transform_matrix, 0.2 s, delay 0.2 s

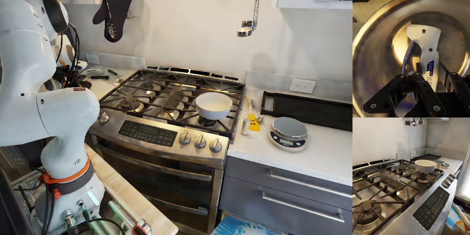R 290 616 47, 0 -5 -100, 2 100 -5, 33. Camera -70 -522 633, 58 57 -59, 68 -73 -3
matrix: -1.000 0.020 0.004 0.290 0.020 0.998 -0.052 0.616 -0.005 -0.052 -0.999 0.047; gripper: 0.033

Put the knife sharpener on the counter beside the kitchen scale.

matrix: -1.000 0.019 -0.003 0.288 0.019 0.998 -0.067 0.608 0.001 -0.067 -0.998 0.156; gripper: 0.000
